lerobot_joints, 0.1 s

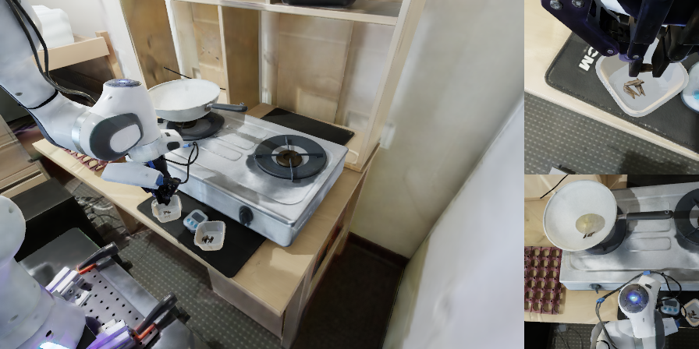R joints 40 0 -28 -161 1 161 -12, 364 77 71, -1 1 -100, 37 -93 -1, 17. Camera 101 -466 624, 61 44 -65, 58 -81 -1
{"j1.pos": 40.1, "j2.pos": 0.1, "j3.pos": -28.3, "j4.pos": -160.9, "j5.pos": 1.2, "j6.pos": 161.0, "j7.pos": -12.1, "grip.pos": 20}

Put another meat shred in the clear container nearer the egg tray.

{"j1.pos": 40.4, "j2.pos": 4.8, "j3.pos": -26.6, "j4.pos": -160.4, "j5.pos": 8.1, "j6.pos": 164.8, "j7.pos": -17.3, "grip.pos": 18}
